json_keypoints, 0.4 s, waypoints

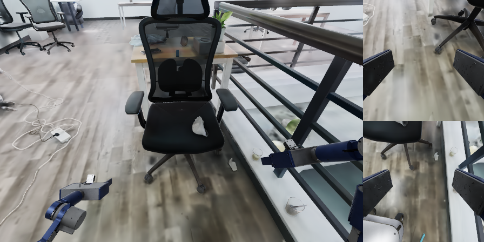R 507 -344 710, 56 11 -82, 19 -98 0, 86. L 570 386 463, 73 1 -68, 2 -100 1, 86. Base. Camera 112 -2 1210, 78 0 -63, 0 -100 0
{"right": {"points": [439.2, -356.2, 808.0, 496.9, -291.5, 709.5, 516.8, -395.6, 709.8]}, "left": {"points": [482.6, 385.1, 545.1, 571.2, 333.4, 463.4, 568.9, 439.4, 462.6]}, "base": [0.0, 0.0, 0.000]}

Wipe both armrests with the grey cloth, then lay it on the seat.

{"right": {"points": [439.3, -356.1, 808.0, 497.0, -291.5, 709.5, 516.9, -395.7, 709.9]}, "left": {"points": [482.6, 385.0, 545.1, 571.2, 333.3, 463.3, 568.8, 439.3, 462.5]}, "base": [17.9, 9.9, 0.001]}
